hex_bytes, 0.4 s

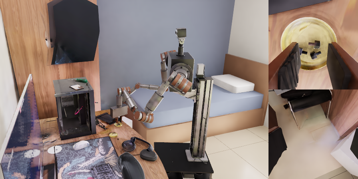R -175 1043 2450, -74 67 2, 4 2 100, 72. L -133 952 1813, -5 100 7, 83 0 56, 27. Base. Camera 988, 0 34 94, 100 0 0

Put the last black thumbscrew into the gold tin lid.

8008008008008008000005C066468F7D586C96AA648007FF7FC
